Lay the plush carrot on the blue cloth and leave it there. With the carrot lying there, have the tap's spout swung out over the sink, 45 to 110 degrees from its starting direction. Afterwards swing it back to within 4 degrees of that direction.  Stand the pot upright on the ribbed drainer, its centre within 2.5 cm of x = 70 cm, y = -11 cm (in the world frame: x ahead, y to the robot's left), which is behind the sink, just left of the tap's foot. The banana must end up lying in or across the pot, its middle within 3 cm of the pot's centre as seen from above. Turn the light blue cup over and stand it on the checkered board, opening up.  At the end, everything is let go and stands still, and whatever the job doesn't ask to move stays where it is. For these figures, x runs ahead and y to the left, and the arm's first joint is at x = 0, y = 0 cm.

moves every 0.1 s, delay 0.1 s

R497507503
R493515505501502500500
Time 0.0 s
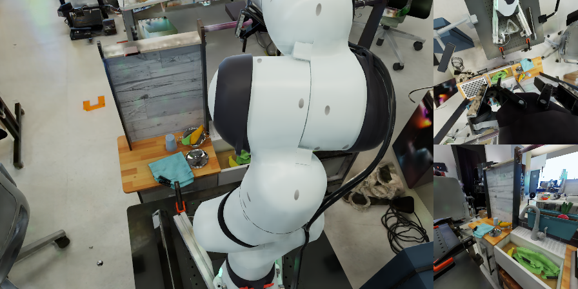C552 R530643438490599488401490504085e525575327

R487527510502503500500
R482537515503504499500
R480539515503505500500
R478541516503506500494
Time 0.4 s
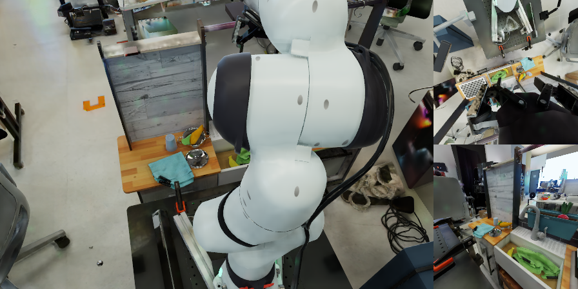C552 R527650440490599489401491505085e525575328

R478542516503506500494
R478543517503507500500
R483531513502505500500
R482531513503506500500
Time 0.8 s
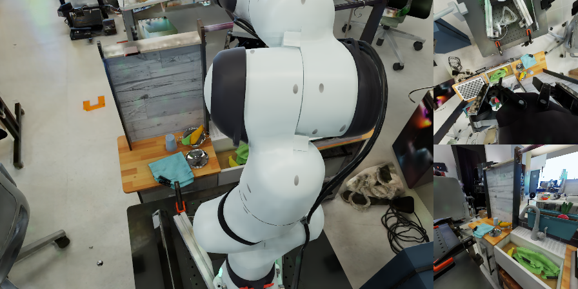C552 R522663444491599491401492509079e524575332

R481532514503506501500
R479537516504506501500
R483529512503505501500
R483532513503505500495
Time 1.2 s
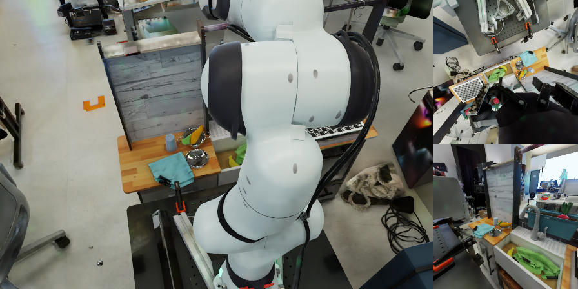C552 R517672448491599493401492512079e523576336

R482533515503506500495
R479538517503507500500
R483530513502505501500
R482532513502505501500
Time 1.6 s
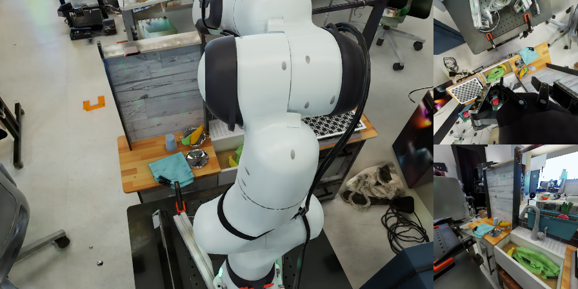C552 R513682451492600495402493516074e522577341

R482534515503506501500
R479538517504507500500
R483530513503505500500
R482532513503505500496
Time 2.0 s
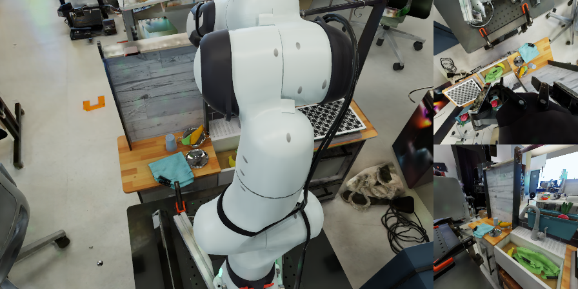C552 R509692455492600497402493519074e520578347

R482533515503506501500
R480538517503507501500
R484530513502505501500
R483532513502505500500
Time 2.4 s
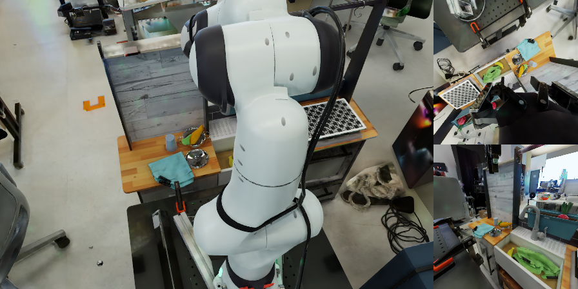C552 R504702458492600499403493523070e518580354

R481534516503506500500
R479537519504507500500
R482529516503505501500
R482531516502505501495
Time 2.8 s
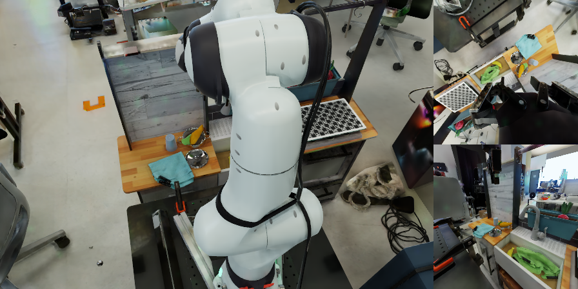C552 R500712461493600502404493526070e516583361

R482533519503506501495
R479537522503507500500
R482529519503505500500
R481532519502505500500
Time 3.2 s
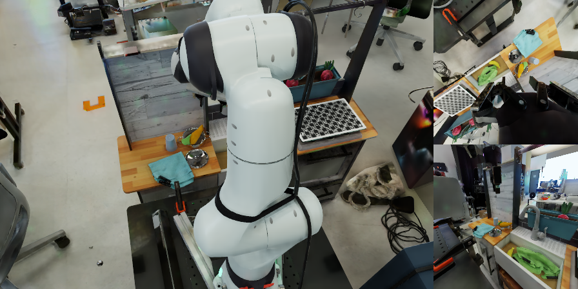C552 R495723465494600504405493530065e513587369

R481534521503505500500
R480538523503506500500
R483530519503505501500
R483533520503505501495
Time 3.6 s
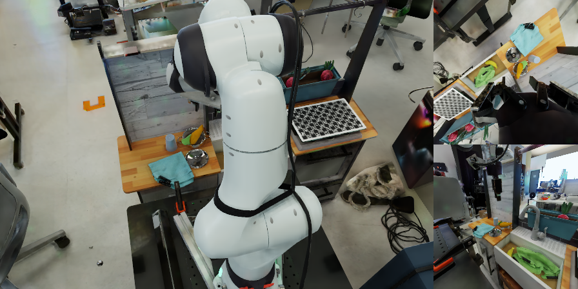C552 R491731468495600505406493533065e510592375

R483535522503506501495
R482539524503507500500
R484531520503506500500
R485534521503505500500
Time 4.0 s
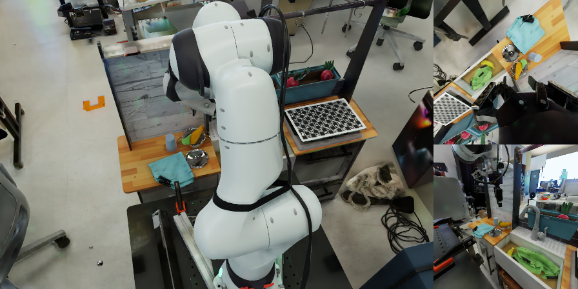C552 R487741472495600507407493536059e507599382

R487536523503506500500
R488540526503506500500
R491532523503505500500
R493532523503505500496
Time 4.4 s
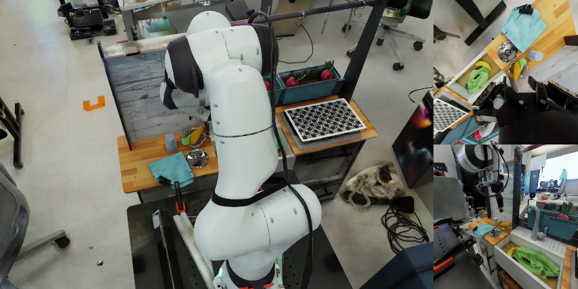C552 R484751475496600509408492539059e503606388

R494529522503505500500
R495526521503505500500
R495523520503505500500
R496520518503504500500
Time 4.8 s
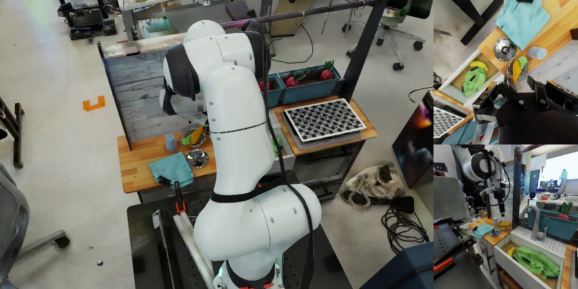C552 R482760479496599510410492542055e501613393

R497515515503504500500
R498512514503503500500
R498510512502503499500
R498509512502503499500
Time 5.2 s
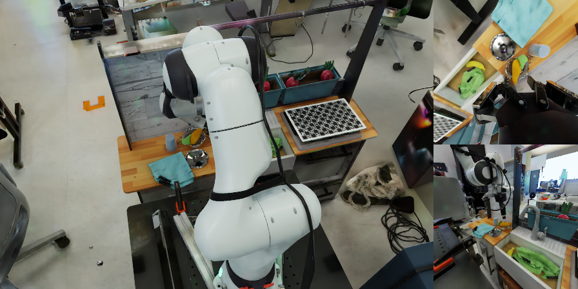C552 R482764481496599511410492543055e500618395

R498509511502503499500
R498509511502503500500
R498508510502503500500
R499506510502503500500
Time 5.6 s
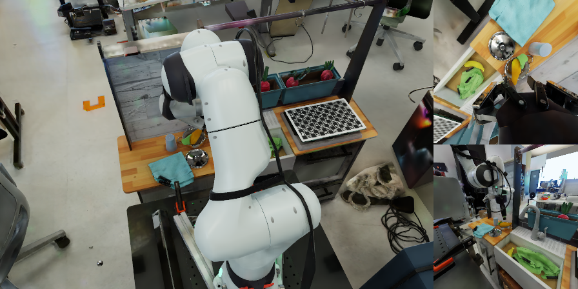C552 R481767483497599512411492544055e499621396

R500503508502502500500
R500501508
R500500507
R500500506
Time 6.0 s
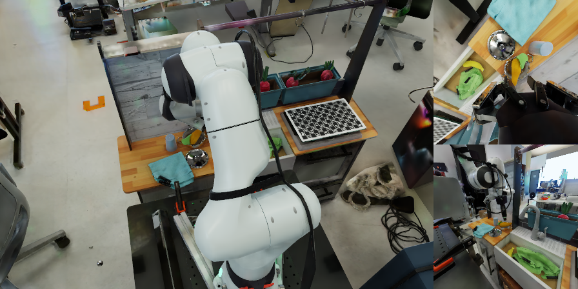C552 R481768484497599512411492545055e499622397

R500500505
R499501503
hold
hold
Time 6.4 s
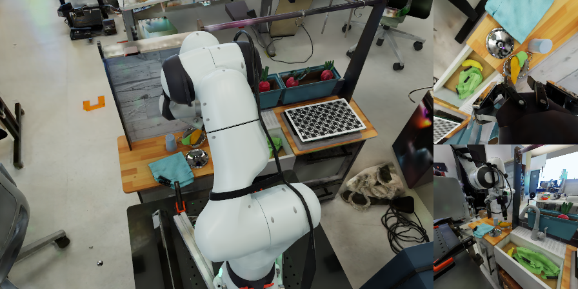C552 R481768485497599513411491545055e498623397

hold
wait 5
R500506500
R500512501500498500500
R500525503
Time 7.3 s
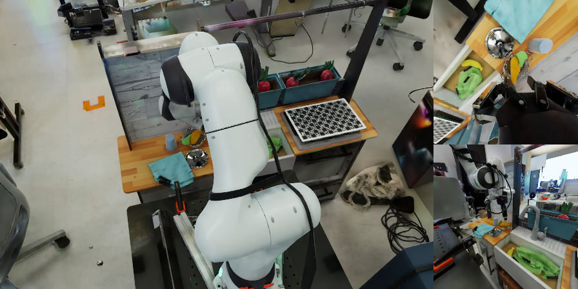C552 R481769485497599513411491546055e498624397

R499537506500496500500
R498542507500496500500
R498543509500497500500
R497535509501497500500
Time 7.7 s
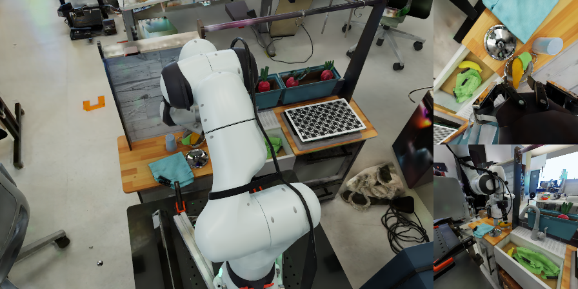C552 R481777485498599513411492545055e497629400

R497526509501497501500
R497516507501497501500
R497508506
R498503504
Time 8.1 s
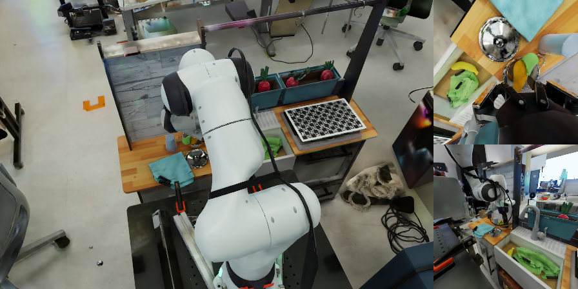C552 R481785487498599514411492545055e496637402

R498501502
R499500501
hold
R499500500499498501460
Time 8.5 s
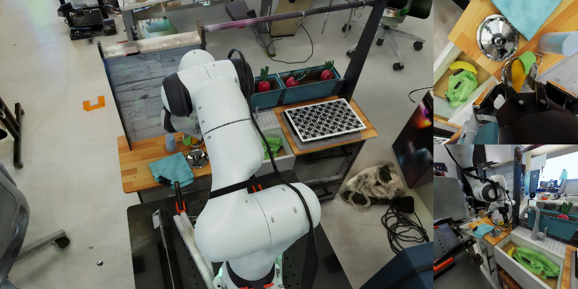C552 R481785487498599514411492544055e496638402

R499500500499498501460
R500500499499499501460
R500500499499499501460
R500500499499500500467
